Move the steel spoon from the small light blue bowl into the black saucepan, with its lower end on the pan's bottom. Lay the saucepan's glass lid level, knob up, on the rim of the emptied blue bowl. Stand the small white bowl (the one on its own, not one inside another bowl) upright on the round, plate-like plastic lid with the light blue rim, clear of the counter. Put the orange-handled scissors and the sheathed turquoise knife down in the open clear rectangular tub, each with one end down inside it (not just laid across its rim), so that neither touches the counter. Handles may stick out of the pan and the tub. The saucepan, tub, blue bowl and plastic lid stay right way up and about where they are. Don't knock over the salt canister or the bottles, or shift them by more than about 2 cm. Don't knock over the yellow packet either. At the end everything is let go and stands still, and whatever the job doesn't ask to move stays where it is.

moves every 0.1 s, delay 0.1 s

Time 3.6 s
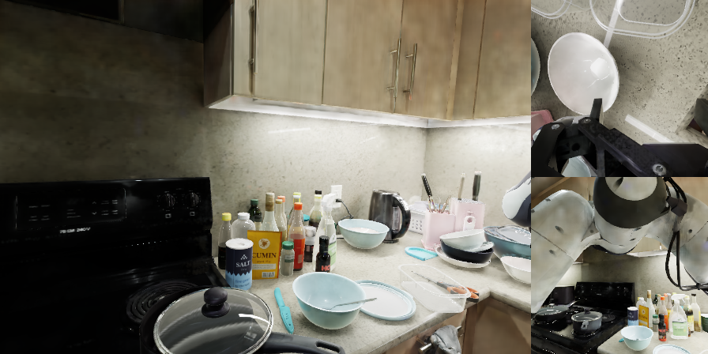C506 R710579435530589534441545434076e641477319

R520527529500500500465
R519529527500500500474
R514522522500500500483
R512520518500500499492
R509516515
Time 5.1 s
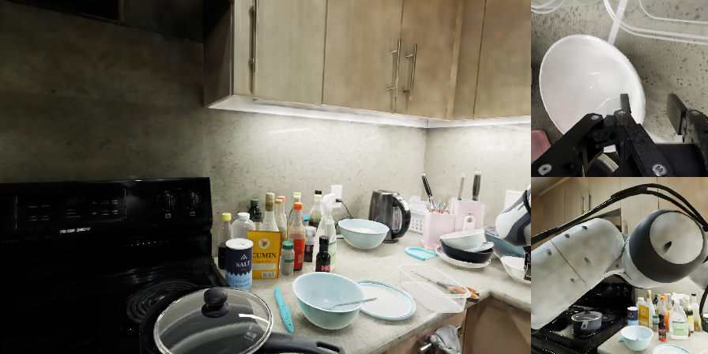C506 R719596446531589534441545434040e648496328

R500500503
R500499502
R500499502
hold
hold
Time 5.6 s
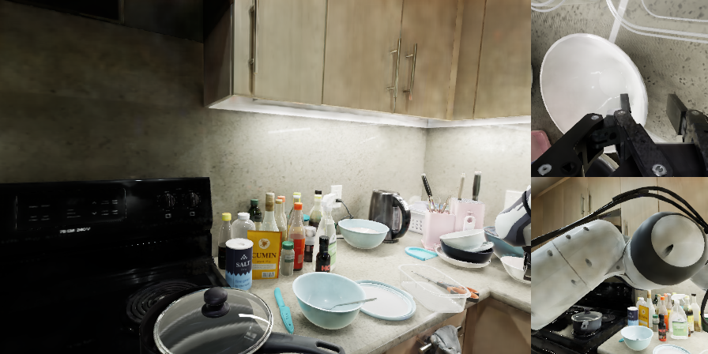C506 R719596446531589534441546434040e648497329

hold
hold
hold
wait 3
R500500500500500500460
R500500500500500500460
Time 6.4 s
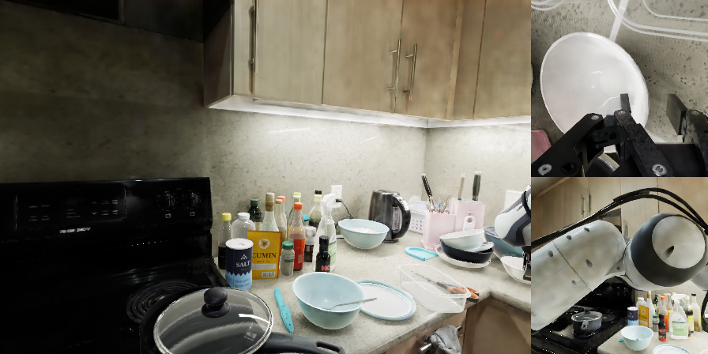C506 R719596447531589534441546434037e648497329

R500500500500500500463
R500500500500500500473
R500500500500500500482
R500500499500500500491
R500501498
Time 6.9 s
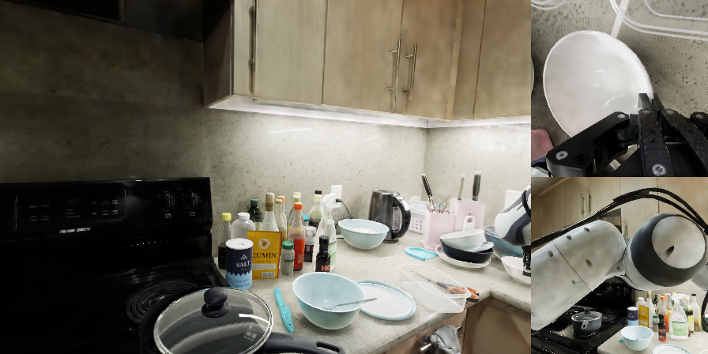C506 R719596447531589534441546434005e648496329

hold
R500501499
R500501499
R500501499
R500501499
hold
R496485496
R493469493
R486455487
R480442481
R474436476
R471434471
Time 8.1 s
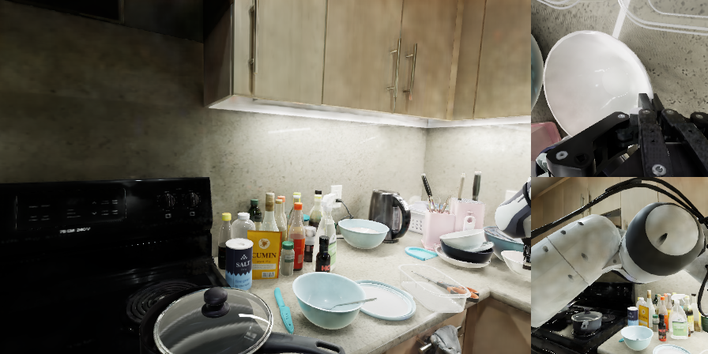C506 R716586446530589535440546434005e646491326

R478451473
R485467476
R493482481
R497490485
R499491489
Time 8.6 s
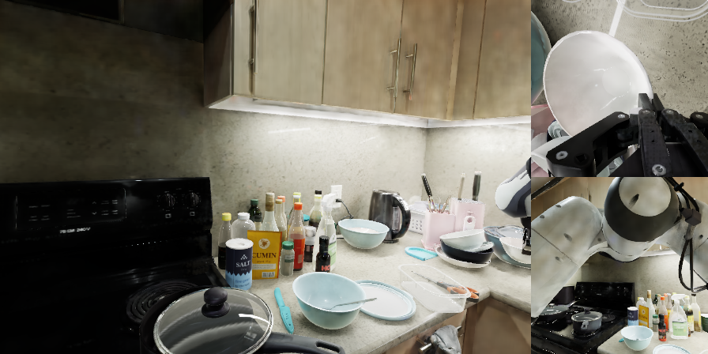C506 R711577442528590534440544434005e642480321

R499489492
R499487494
R499489496
R499493498
hold
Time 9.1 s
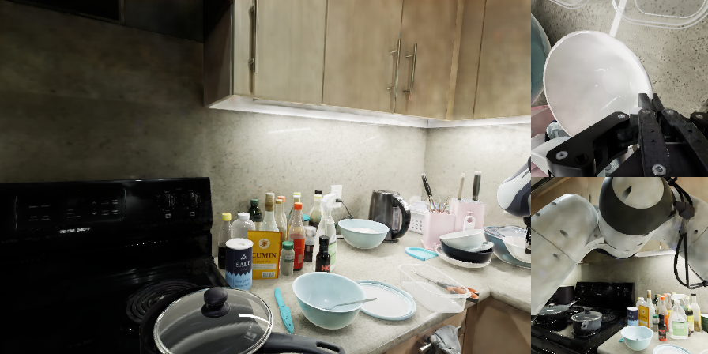C506 R711573439530589533441545433005e641478320

R501502501
R501503502
R502503503
R502502504
R501501504
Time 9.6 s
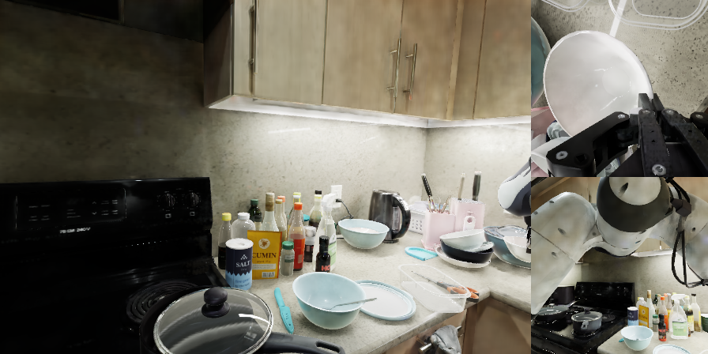C506 R710574439530589533440545434005e641477319

R501501504
R501502503
R501502503
R501502503
R501501503
R501501503
R501500503
R501499503
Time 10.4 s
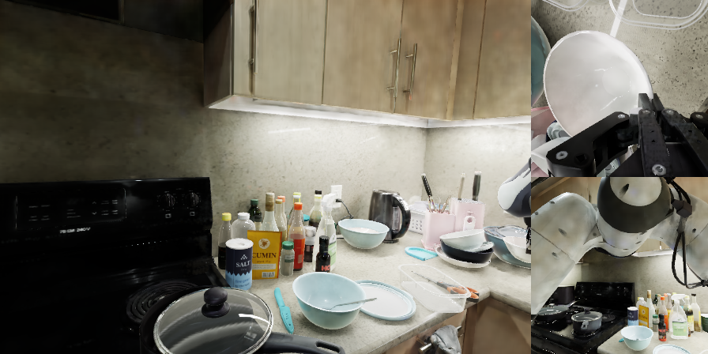C506 R711574439531589534441545434005e641477319

R501499502
hold
hold
hold
hold
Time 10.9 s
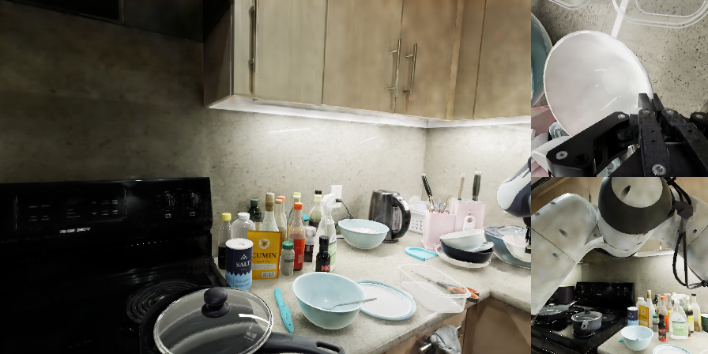C506 R711574440531589534441546434005e640477319

R486498495499498501496
R472495492499496501496
R461494489499495501496
R451491483499494501496
R447489478500493501496
R445487473500493501496
R445487470500493501496
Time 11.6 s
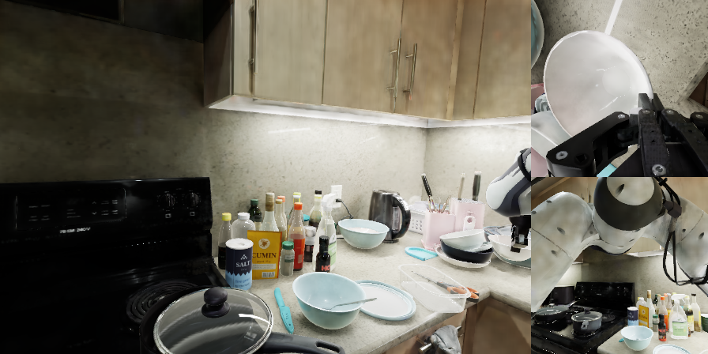C506 R697573440529589536446546429005e636473317

R445487469500494501496
R445488468500494501496
R459490472499495501496
R460491471499495501496
R459492472500495501496
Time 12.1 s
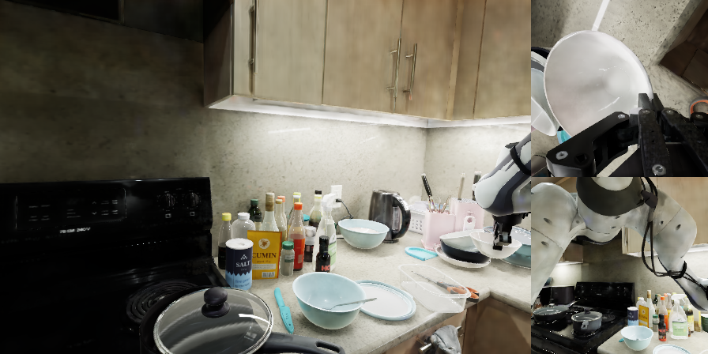C506 R680570436526589538451545426005e630466311

R454492471500494501496
R461493474500495501496
R459493473500495501496
R458493473500494500496
R453493472500494500496
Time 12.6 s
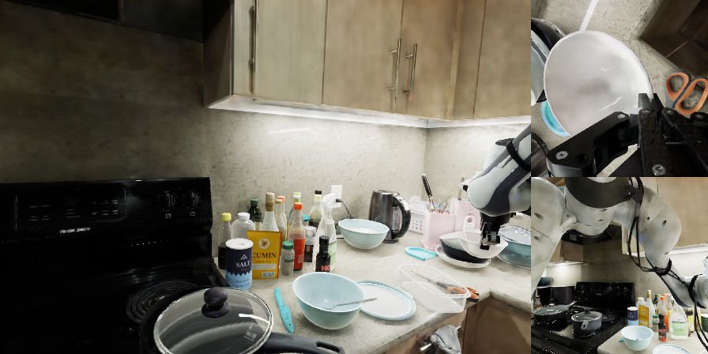C506 R664569432523589539457546422005e626462306

R462494474500495501496
R461495473500495501496
R460495473500495501496
R455496472500494500496
R463496475500495501496
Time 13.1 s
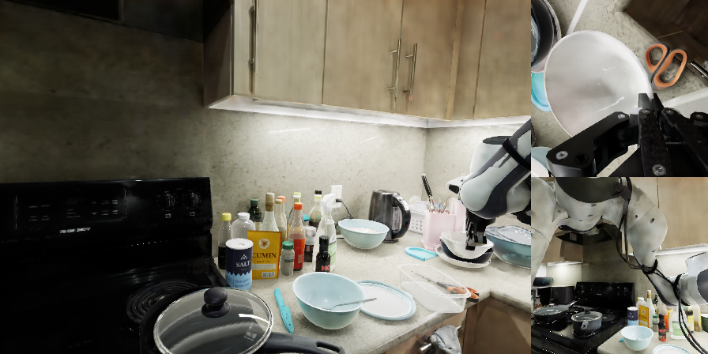C506 R651568429521589540461545420005e623459302

R461496474500494501496
R460496473500494501496
R455497472500494501496
R463497475500495501496
R461498475500495501496
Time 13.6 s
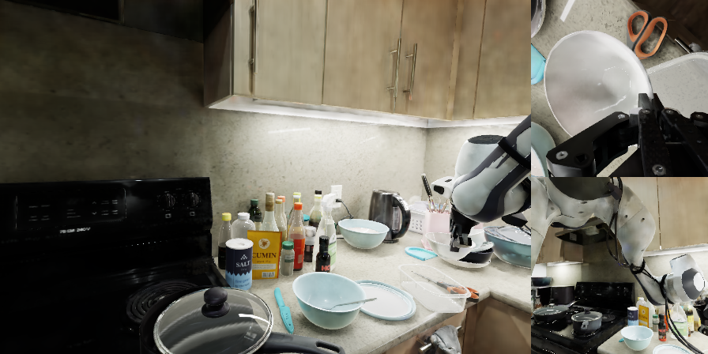C506 R635568425518589541467545417005e620456297

R460499474500494501496
R455499473500493501496
R463499475500494501496
R461499475500494501496
R459499474500494501496
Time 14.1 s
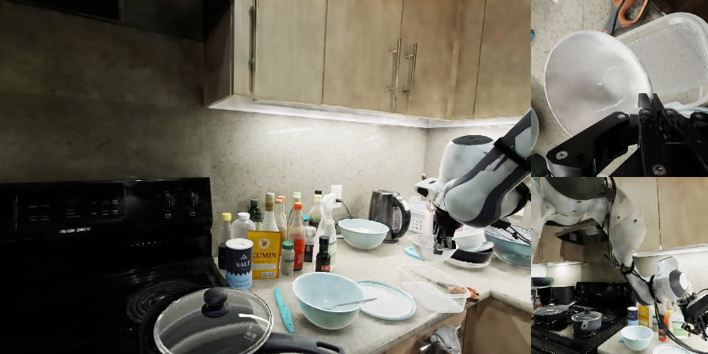C506 R623569422516589542472545415005e617455295

R454500473500494501496
R463500475500495501496
R462501475500494501496
R461503475500494501496
R456504474500493501496
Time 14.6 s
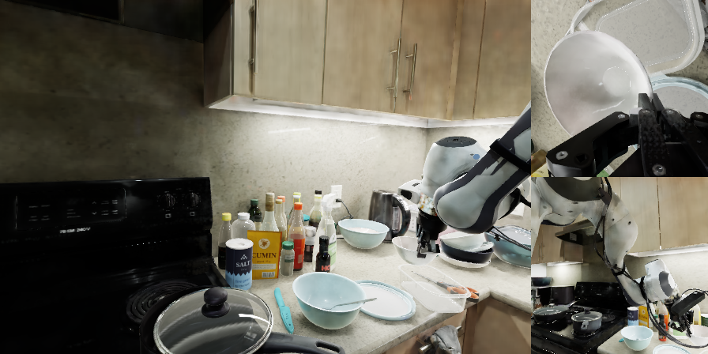C506 R609570419513589544477546414005e615455293

R464503476500495502496
R464507476500495502496
R464511476500494501496
R460516476500494501496
R468514479500495501496
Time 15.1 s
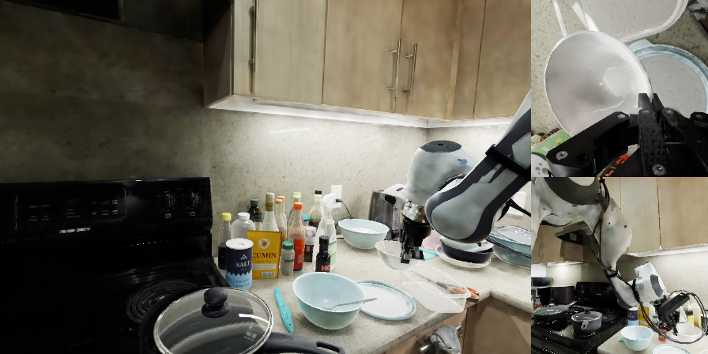C506 R594573414510589545482546413005e612455293

R472523482499495501496
R477530484499496501496
R482531486500496501496
R487533488
R492531490
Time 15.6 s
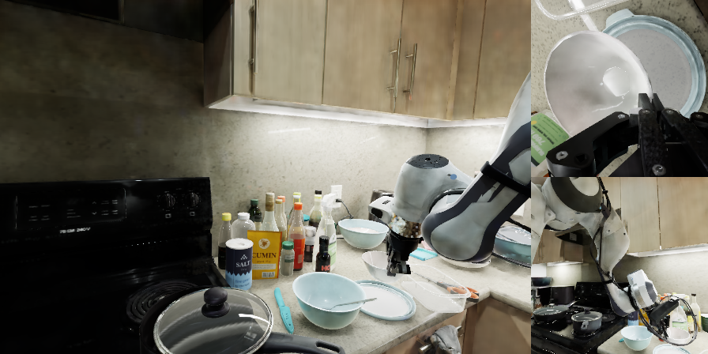C506 R586582411508589545486546412005e609457296

R496524492
R497519493
R497515495
R497510496
R497509496
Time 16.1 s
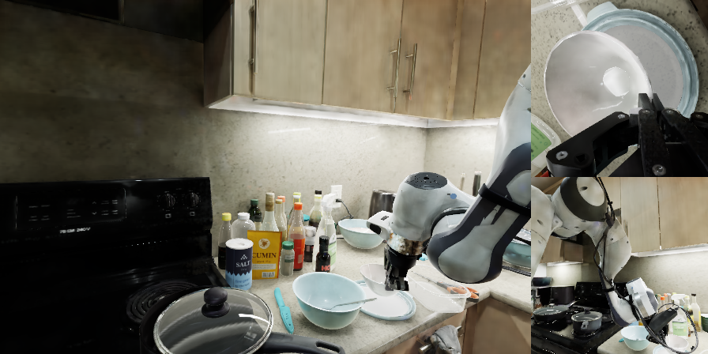C506 R585590410508589545486545412005e606460301

R497509497
R498509497
R498510497
R498510497
R497510497
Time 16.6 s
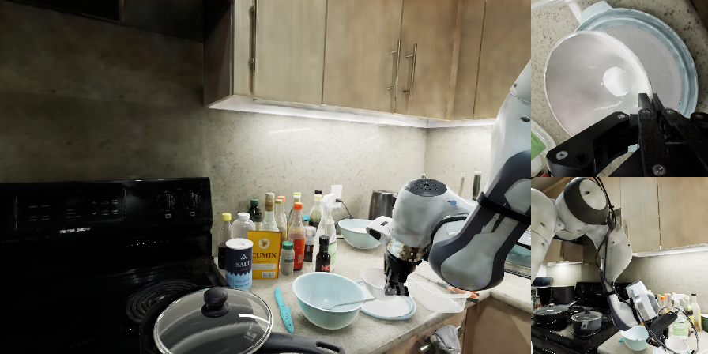C506 R585594410508589545486545412005e604462302

R497507497
R497504496
R497503496
R498503495
R498503495
